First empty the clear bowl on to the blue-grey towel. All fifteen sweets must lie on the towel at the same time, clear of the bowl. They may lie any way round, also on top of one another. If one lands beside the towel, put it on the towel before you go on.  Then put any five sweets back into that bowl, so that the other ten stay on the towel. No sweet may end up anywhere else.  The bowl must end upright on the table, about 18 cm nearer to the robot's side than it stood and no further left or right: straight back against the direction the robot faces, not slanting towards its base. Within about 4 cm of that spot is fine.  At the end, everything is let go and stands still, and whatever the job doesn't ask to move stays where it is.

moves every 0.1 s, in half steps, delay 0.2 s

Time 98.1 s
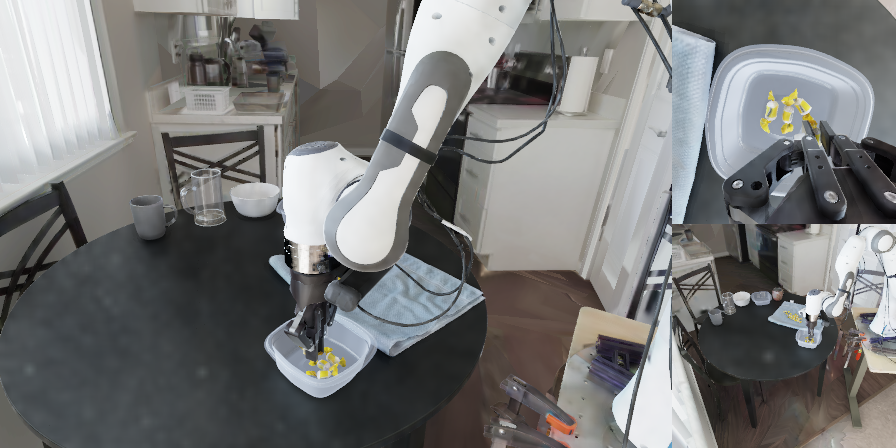C524 R494628396501600498450499413014e565473379

R464514513
R464506513
R468506513
R474508510
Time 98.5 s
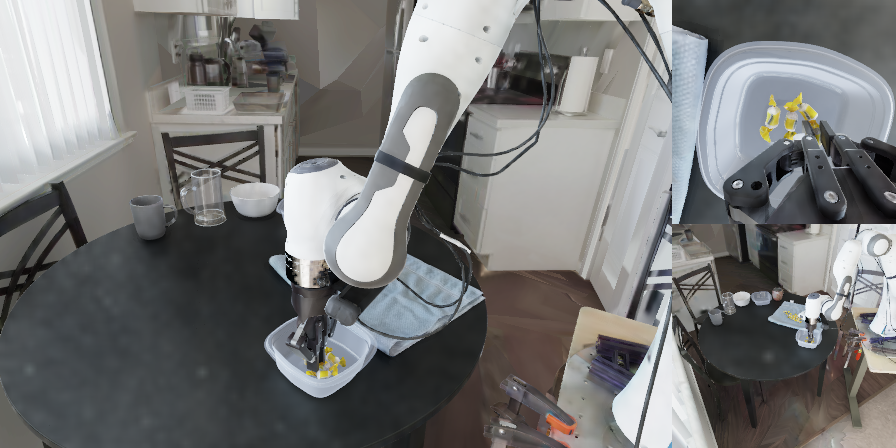C524 R493631397501600499450500413014e562476380

R484510504
R494508501
R500504500
hold
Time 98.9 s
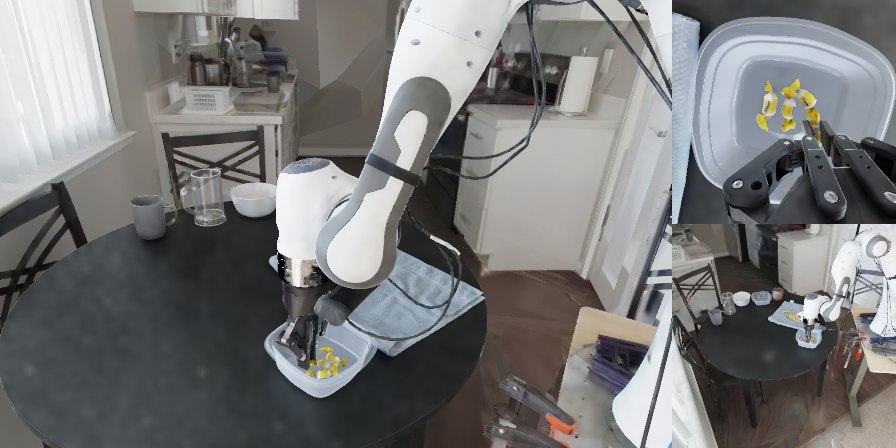C524 R489632398500600500449500414014e560478380

R504496500
R504496500
R504496500
R504496500
R503496498
R502494499
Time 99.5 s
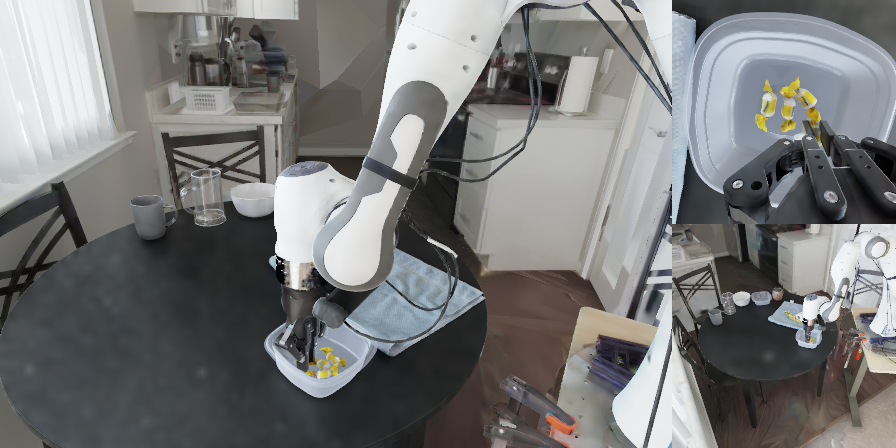C524 R489632398500600500448500414014e560478380

R502494499
R502494499
R502494499
R502496499
R502496499
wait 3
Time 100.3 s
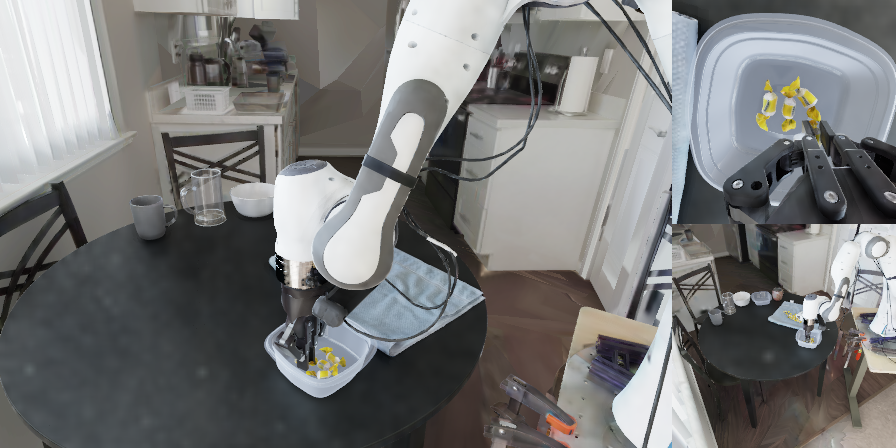C524 R489632398500600500448500414014e560478380

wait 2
R503500498500500500517
R503498498500500500517
R503474501500500500516
R502450503500500500507
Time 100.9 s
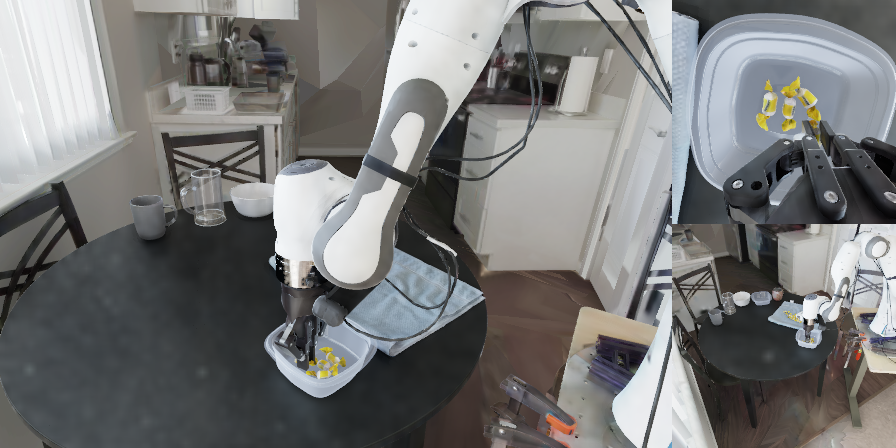C524 R490632398501600500448500414023e561478379

R503408514
R506376527
R514382570
R523400611
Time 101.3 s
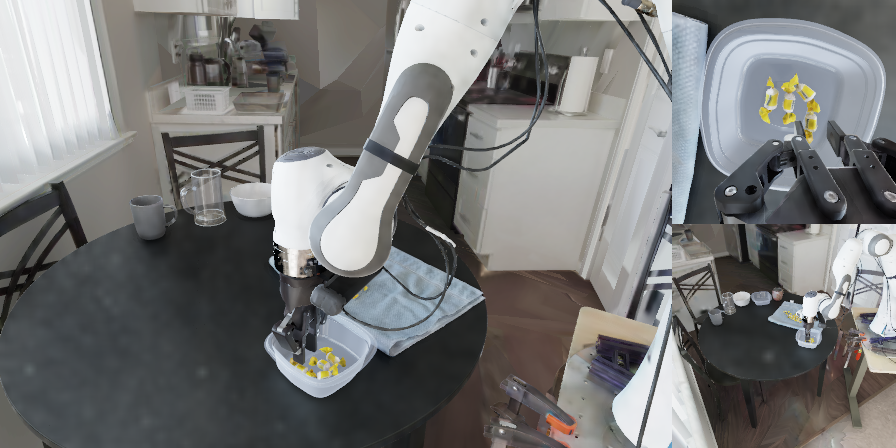C524 R489623399501600500447501415030e565474378

R529446647
R526484666498498501500
R517510676
R507524679497500502500
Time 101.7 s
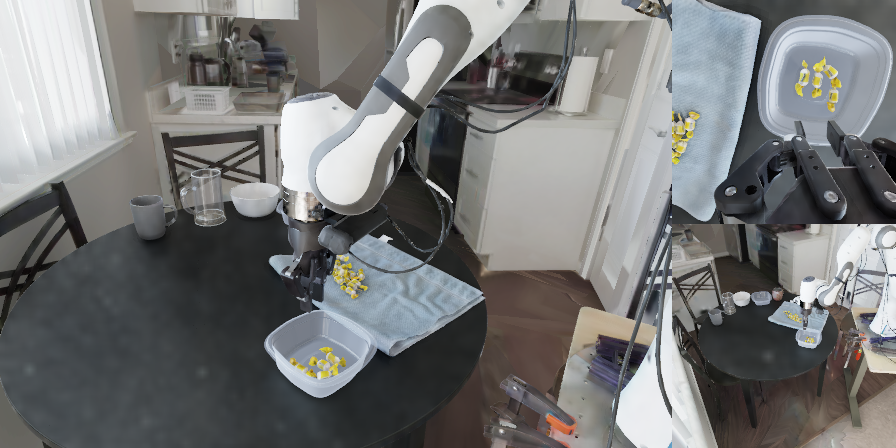C524 R493609417501600501447501415030e573468380

R500532681
R496536683
R495536686
R494536688497498502500
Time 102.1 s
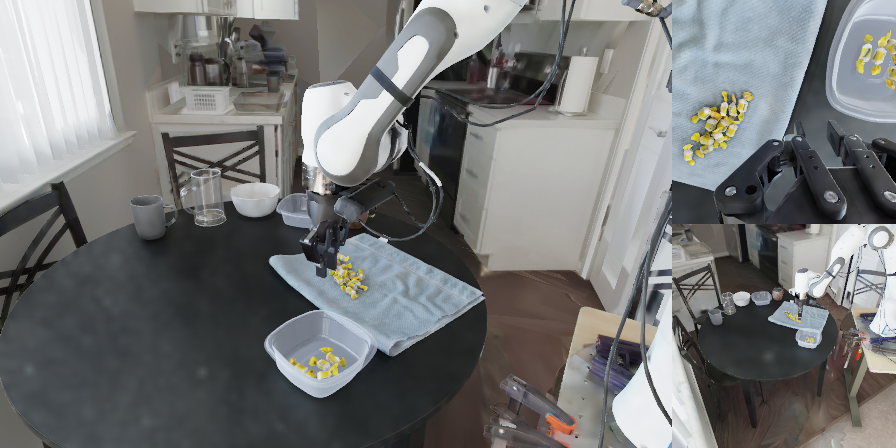C524 R498609443501600501446501416030e575472388

R493538689
R494538691
R496546692498500501500
R496552692
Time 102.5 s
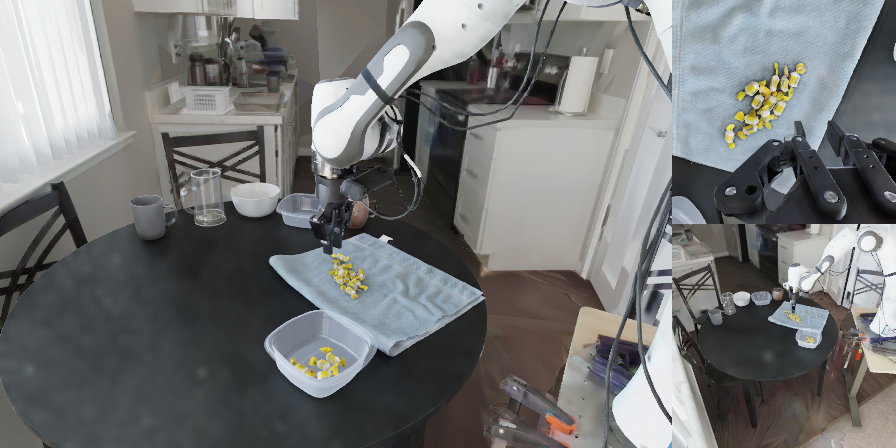C524 R501610468501600500445501417030e573480399

R495568672
R491582653
R490584618
R487580592
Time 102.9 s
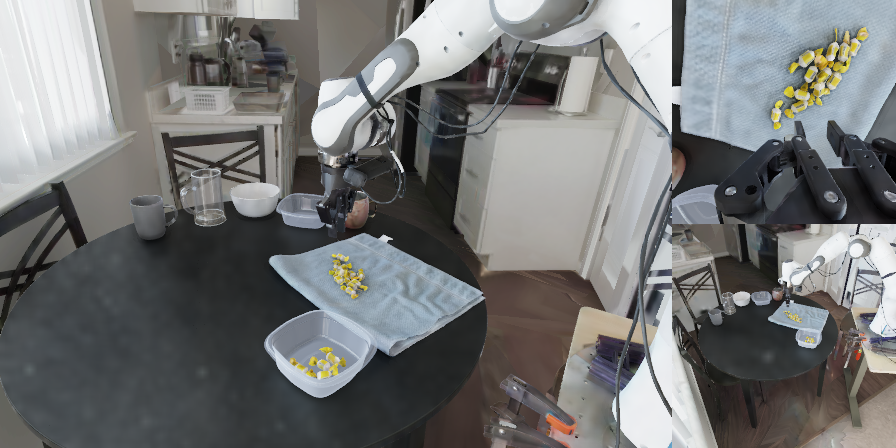C524 R503613492501600500444501417030e572493410

R486562562
R489544543
R491530530
R495522523
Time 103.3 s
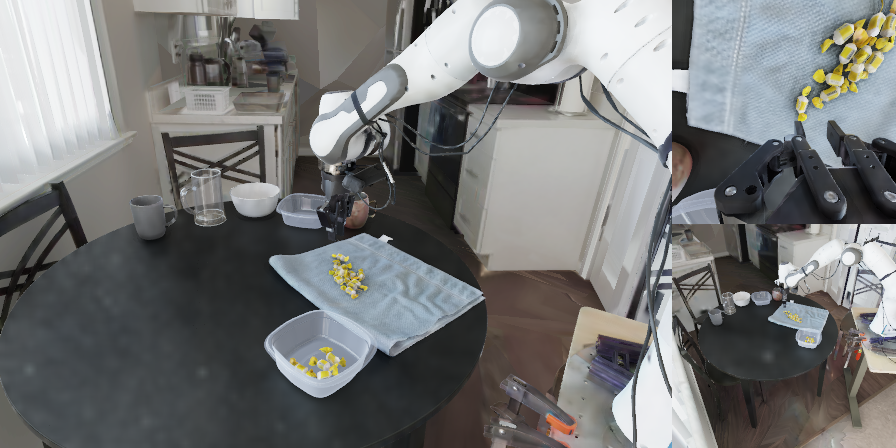C524 R502621500501600500444500417030e570503415

R497520520
R499524519
R500524516
R501518513
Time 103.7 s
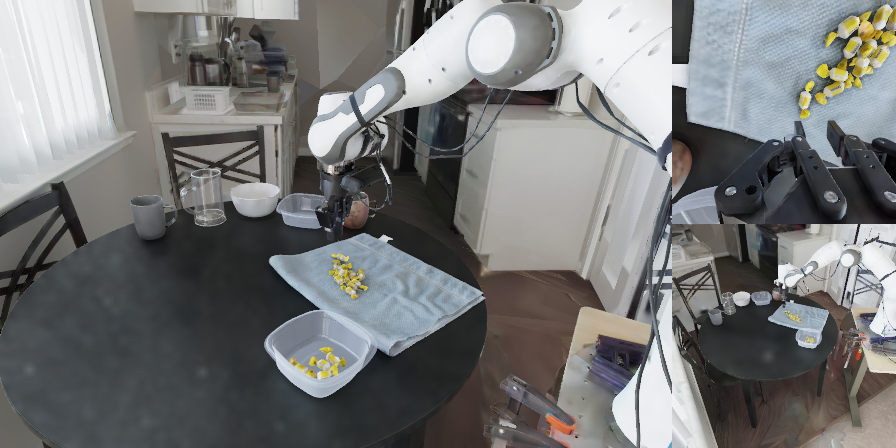C524 R502621501500600500445500417030e569506416

R500510512
R499500507
R499494503
R502494499
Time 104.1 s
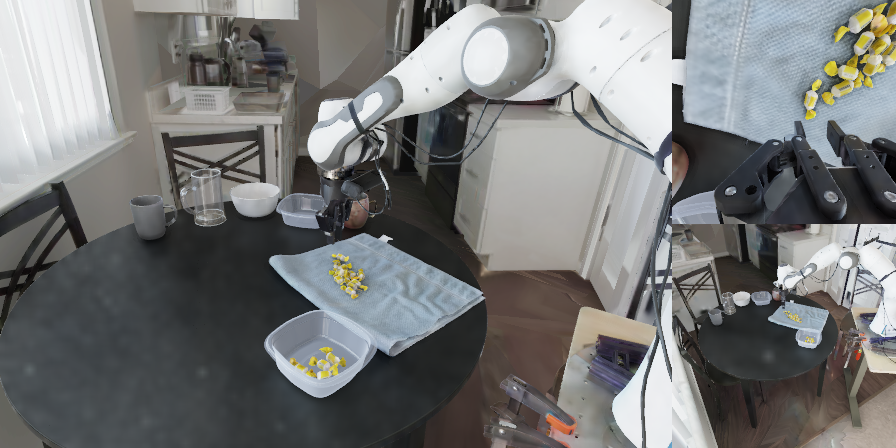C524 R502624503500600500445500416030e569509417

R503494496
R504496495
R504496495
R504496495
R503496496
R503496496
R503496496
R503496496
R503496496
R503498496
R503500496
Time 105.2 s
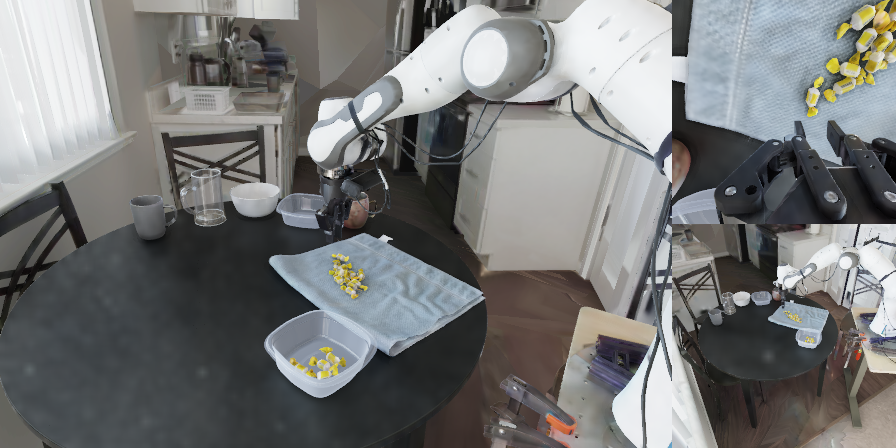C524 R502624504500600500445500416030e569509417

R502500495
R503502496
hold
hold
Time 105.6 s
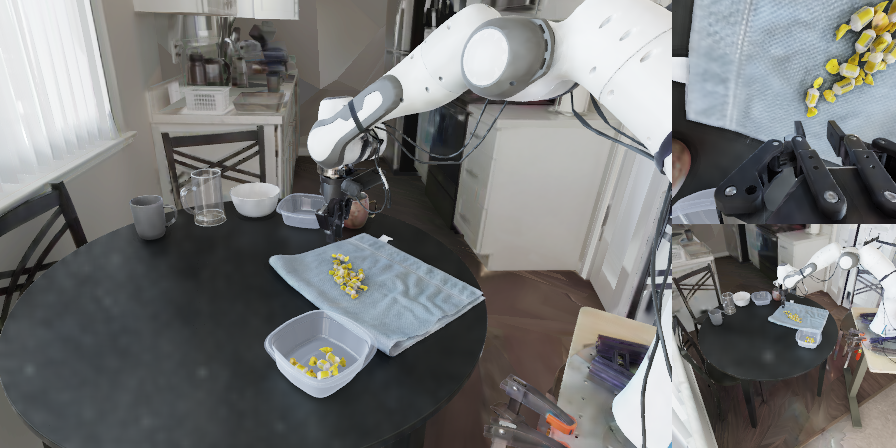C524 R502624503500600500445500416030e569509417

hold
hold
hold
R506514494501506502494
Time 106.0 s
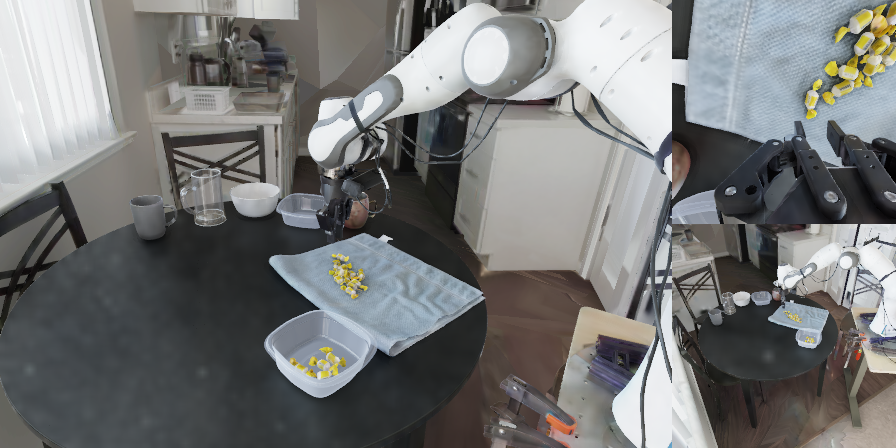C524 R502624503500600499445500416030e569508417

R515530490501510502494
R513540491501510502494
R510544494503508501500
R503540501503506501500
R496540505503506501500
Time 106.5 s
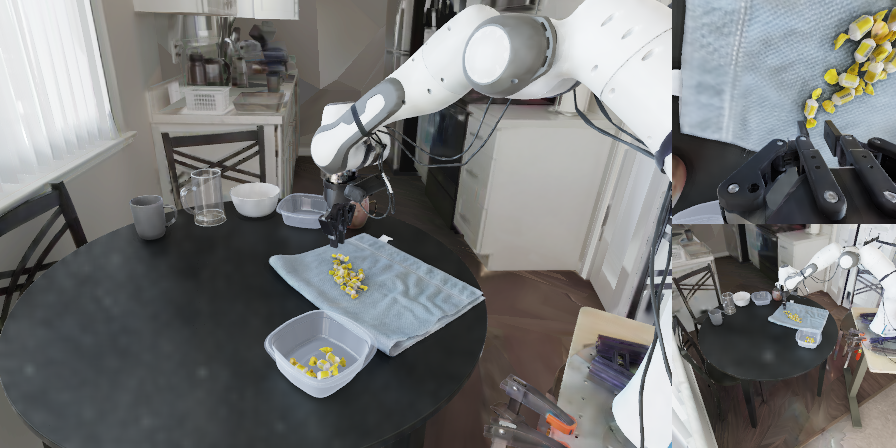C524 R504628501500600498443499418024e570508417

R493540508504506500500
R491542512504504500500
R492536514505504502500
R490528515505504502500
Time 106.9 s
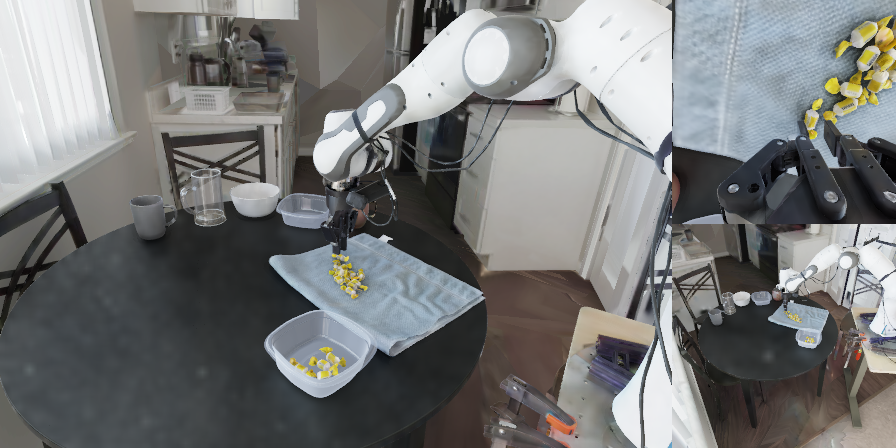C524 R505631499500600497443498418024e570509418

R489520517505504502500
R491516516504504500500
R491514516504504500500
R490514515504504500500
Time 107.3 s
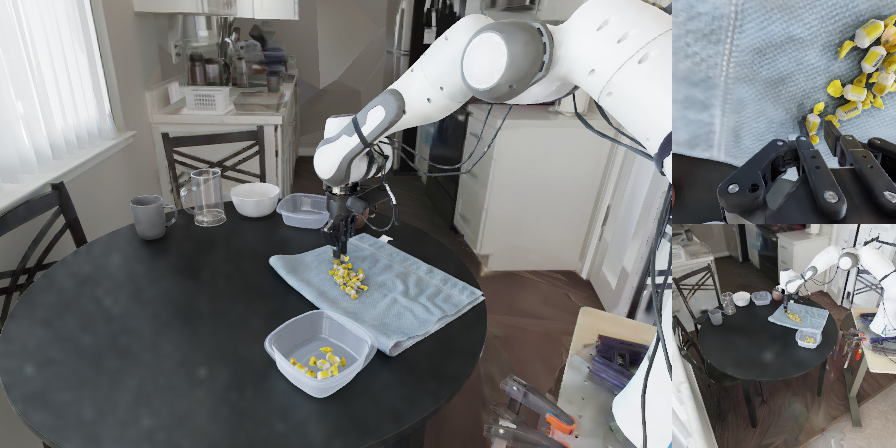C524 R505633499500600498443498418024e569510418

R488514516
R489512513
R492508511
R495504507
R497500504
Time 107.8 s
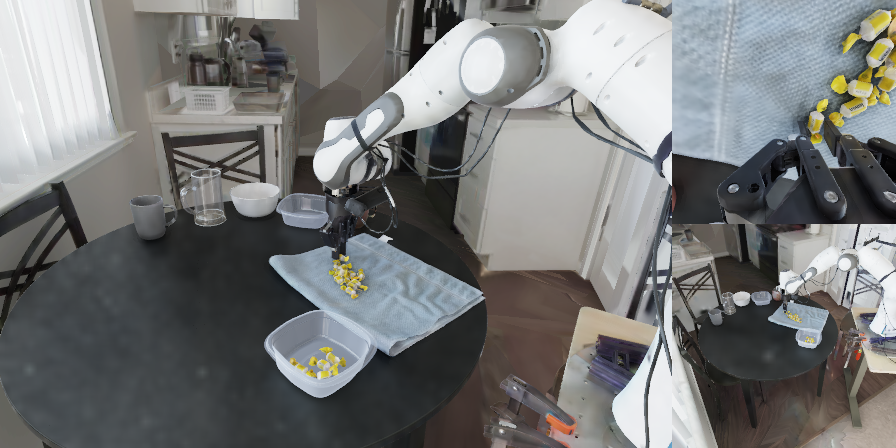C524 R504635501500600499441499419024e569512418

hold
R503496501
R504496500
R505498497
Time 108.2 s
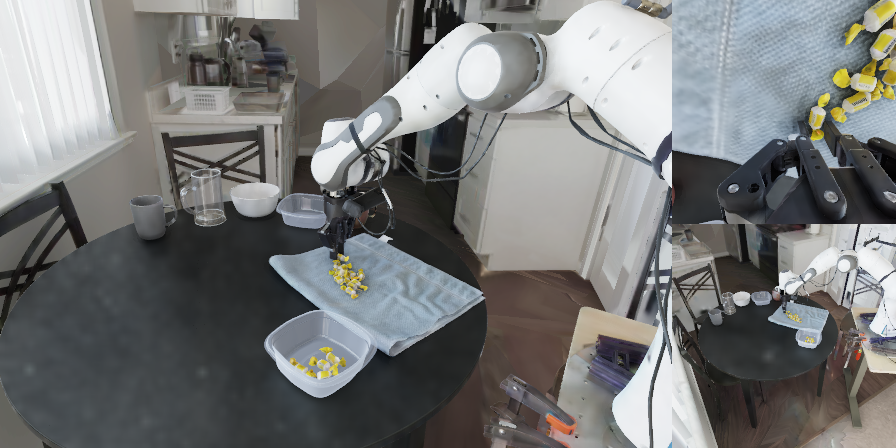C524 R503635502500600500441500419024e568513418

R505498497
R505498497
R504498495
R504498495
R504498495
R504498495
R504498495
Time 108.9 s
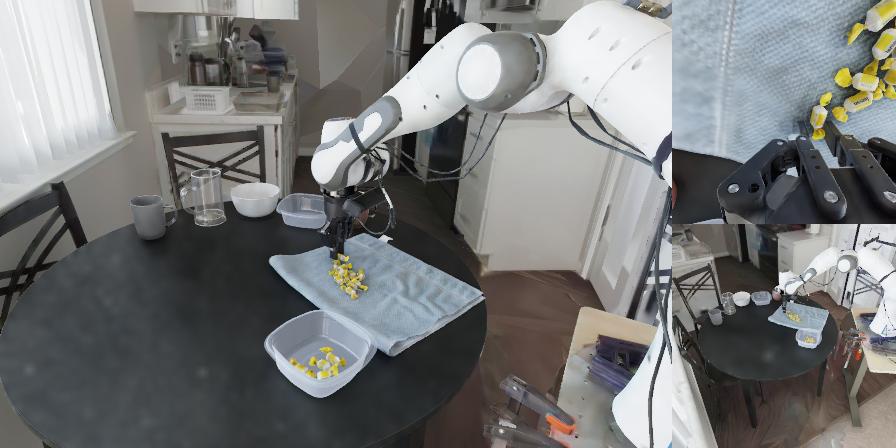C524 R504635502500600500442500419024e568513418

R504498495
R504498495
R503498496
R503498496
R503498496
R501498497500500500476
R501496497500500500476
R501496497500500500480
R499496498500500500487
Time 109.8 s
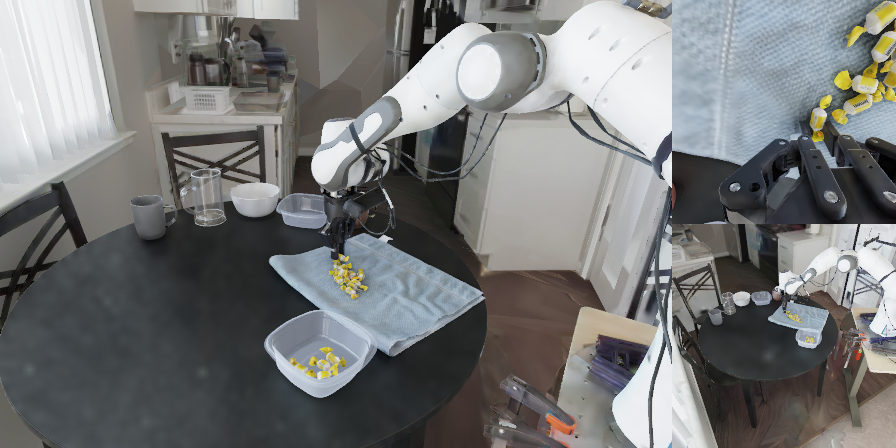C524 R504635501501600500442500419013e568513418

R500496500501500502488
R500498500501500502488
hold
hold
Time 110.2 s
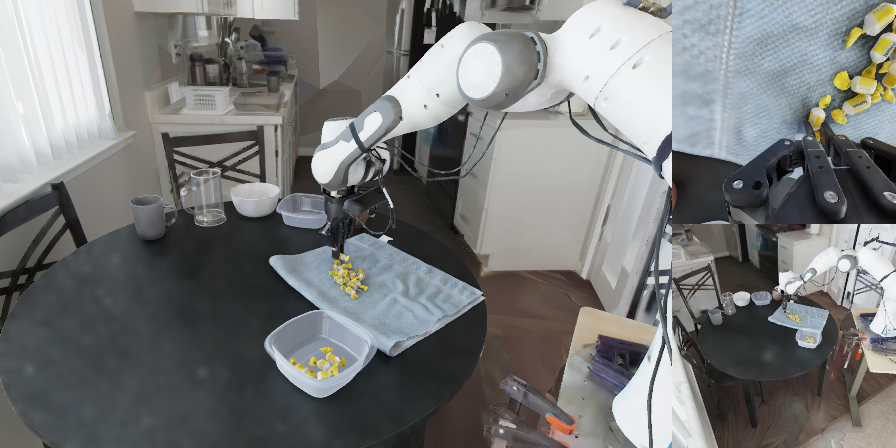C524 R504635501501600500442500419013e568512418

hold
R497502504
R497502504
R497502502
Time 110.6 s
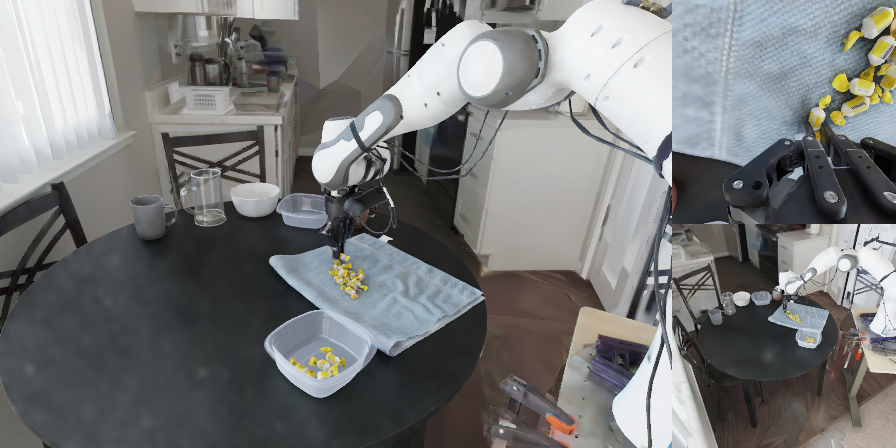C524 R505634501501600500442500419013e568512418

hold
hold
hold
hold
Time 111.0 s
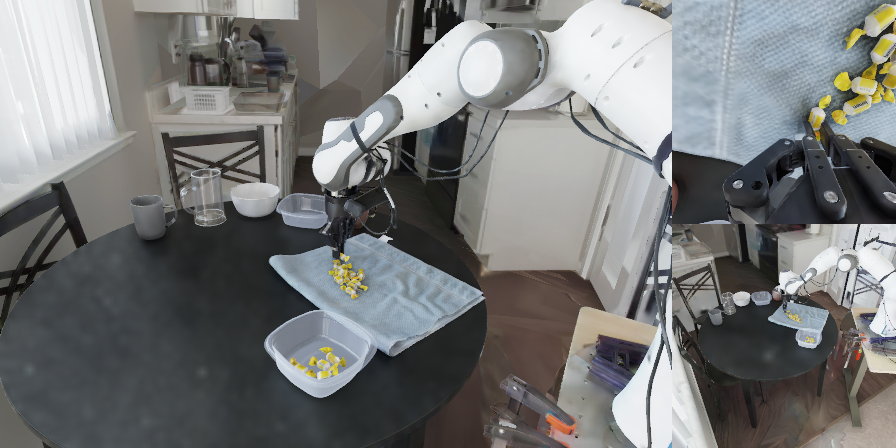C524 R504635501500600500441500419013e569511418

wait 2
R499474498
R499448498
R498404480
R500368463
R497368412
R496380369495500496490
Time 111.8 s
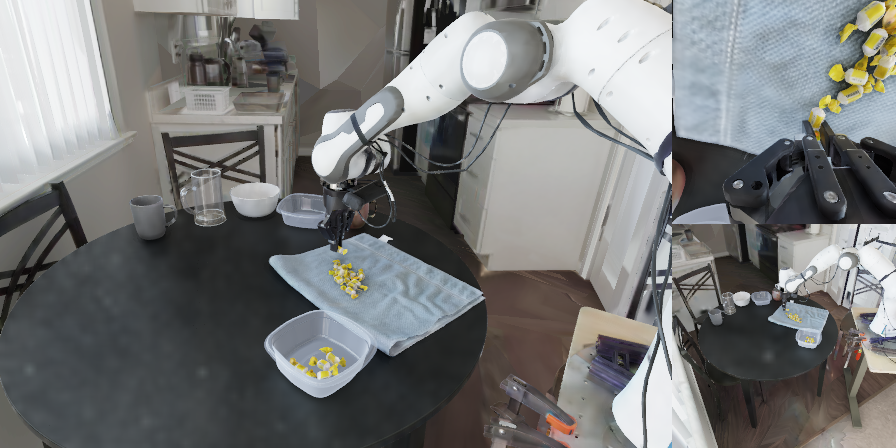C524 R502623501498600502442500419013e570503415

R496422328494500494490
R497458305496502493490
R497482300497502495490
R499494304
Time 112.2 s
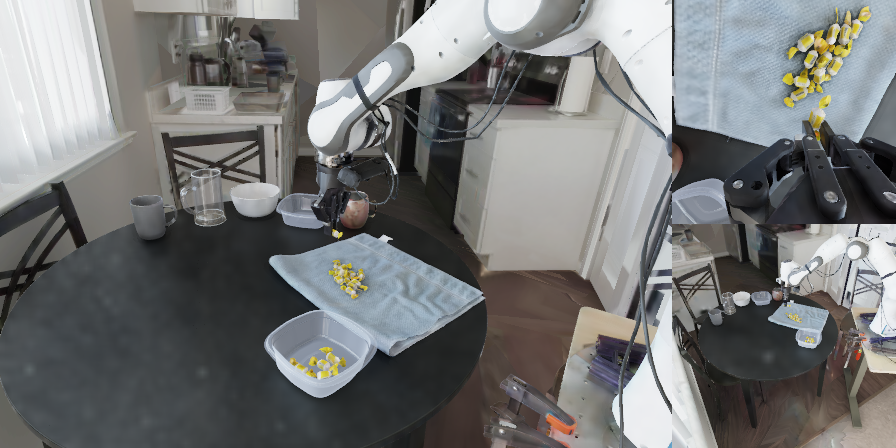C524 R498611482498600500442499418013e572489407

R498492311
R498488318
R495484322
R492482324
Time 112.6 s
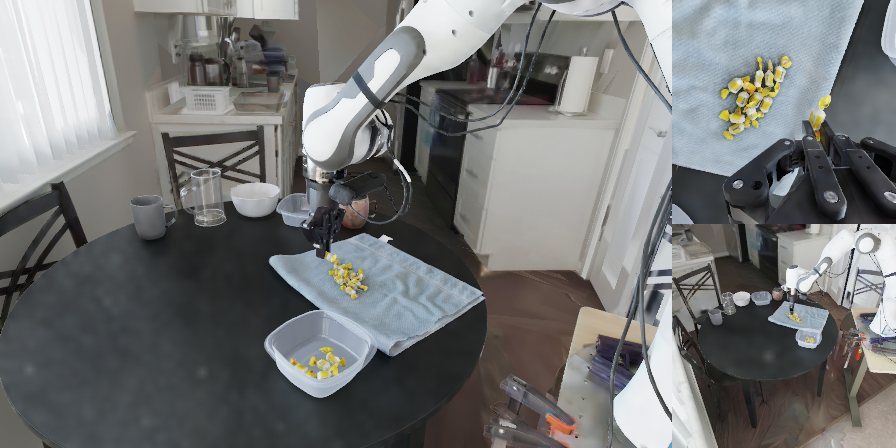C524 R495612452499600498442498418013e572478395

R490490329
R489498335
R492534370
R493564401
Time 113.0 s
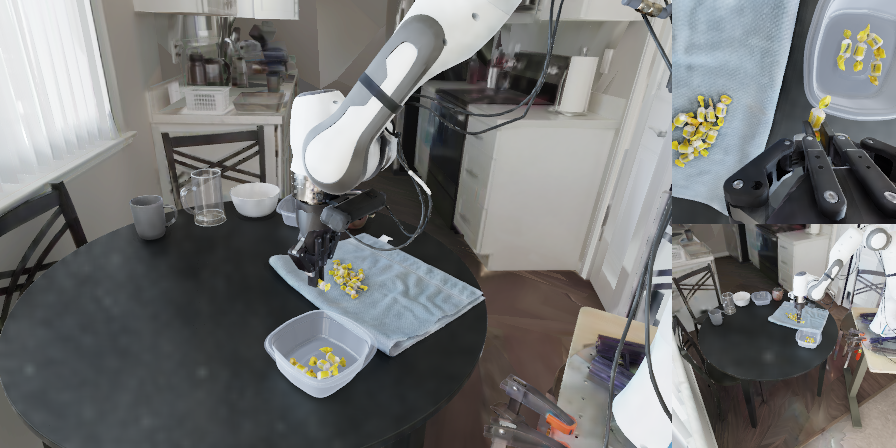C524 R492612424500600498442498418013e571472385

R496590447
R493604479
R489596504
R486582517
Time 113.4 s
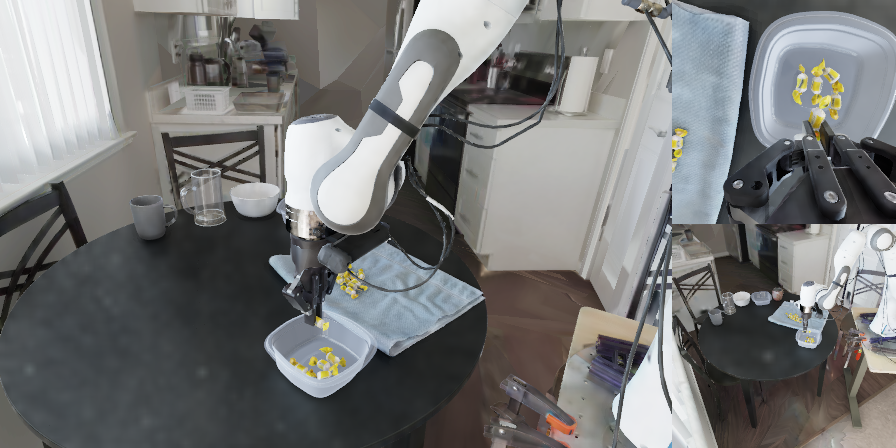C524 R493621408500600498443498418013e568473382

R482552521
R476528522e468528500
R473512522e476518493
R474506519
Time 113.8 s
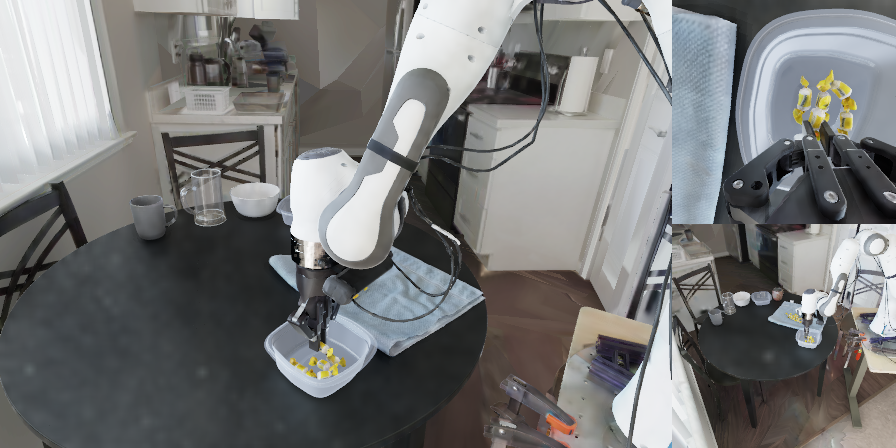C524 R494631408500600498442498418013e564477384

R475506516
R477506517
R482508512
R488508507
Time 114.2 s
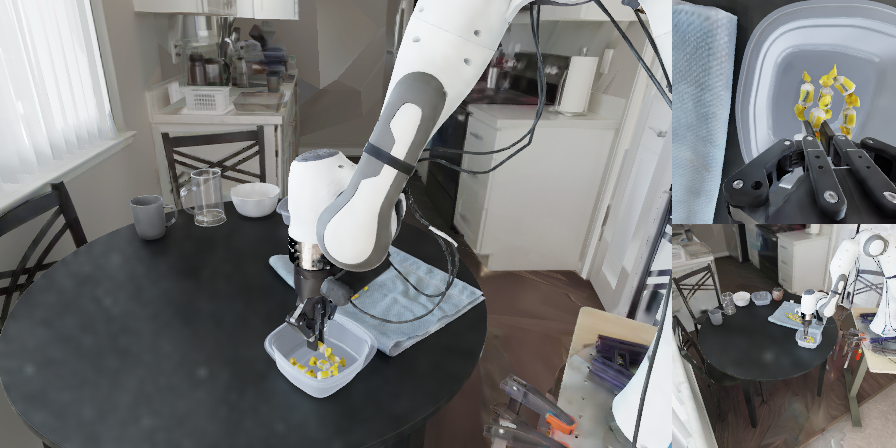C524 R492631409500600500442499418013e562478383

R495506503
hold
hold
R504498500
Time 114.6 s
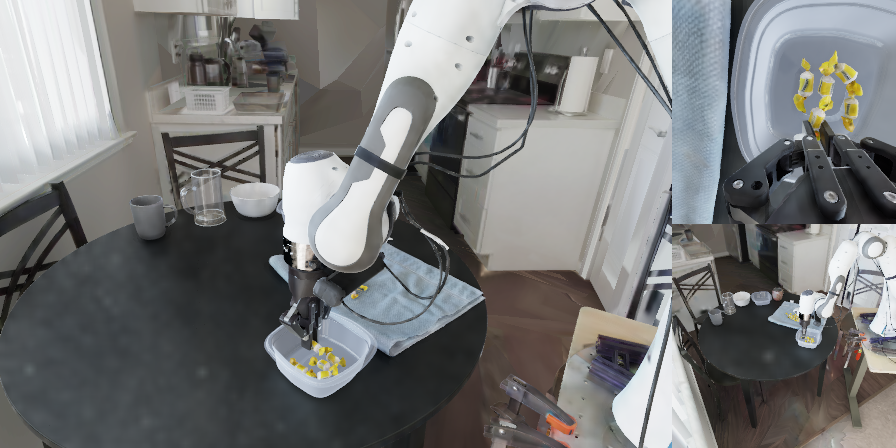C524 R490632410499600500441499419013e561479383

R506496499
R503496498
R503496498
R502496499
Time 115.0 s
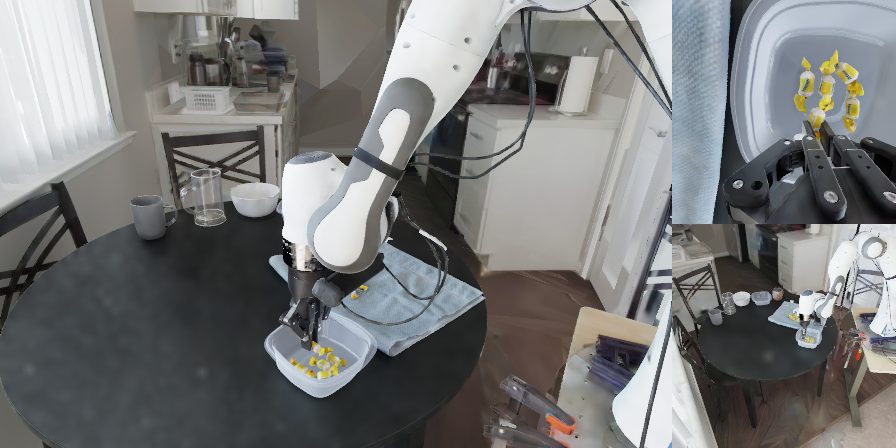C524 R491632411500600499441499419013e561480383

R502496499
R502496499
R502496499
R502496499
